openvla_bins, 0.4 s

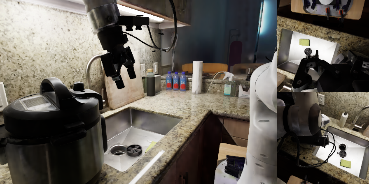R -32 -26 501, 31 91 27, -33 37 -87, 88. Camera 354, -3 -97 -23

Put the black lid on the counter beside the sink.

56 91 92 130 154 164 255
